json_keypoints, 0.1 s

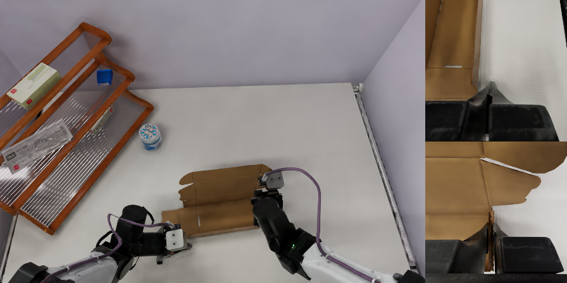R 313 -140 54, 83 9 -56, 10 -99 0, 8. L 203 64 23, 6 -91 -40, -99 -9 5, 0. Camera 58 13 918, 46 -3 -89, -4 -100 1
{"right": {"points": [213.5, -150.1, 120.7, 311.1, -125.8, 53.8, 314.0, -153.8, 53.8]}, "left": {"points": [196.3, 173.7, 71.4, 193.3, 63.3, 23.4, 213.2, 65.0, 22.3]}}

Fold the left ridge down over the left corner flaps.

{"right": {"points": [207.9, -152.7, 112.7, 302.5, -130.8, 41.1, 305.1, -154.5, 41.4]}, "left": {"points": [219.9, 170.5, 77.3, 222.0, 60.0, 29.4, 241.9, 62.4, 29.2]}}
